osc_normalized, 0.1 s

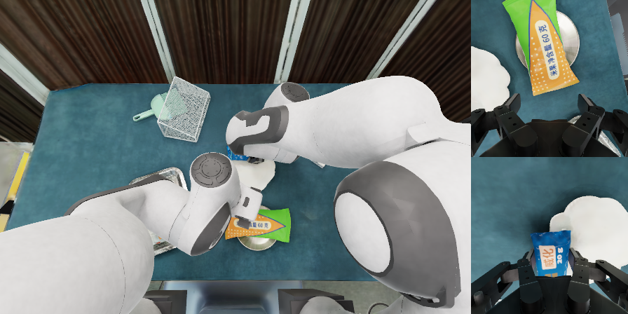R 501 -69 42, 0 25 -97, -100 0 0, 47. L 289 5 100, -2 -6 -100, -94 35 0, 85. Camera 138 -15 843, 39 0 -92, -1 -100 0

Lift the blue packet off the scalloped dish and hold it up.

[0.001, 0.001, 0.065, 0.000, 0.000, 0.000, 0.29, -0.017, -0.081, -0.002, 0.010, -0.012, 0.071, -1.00]
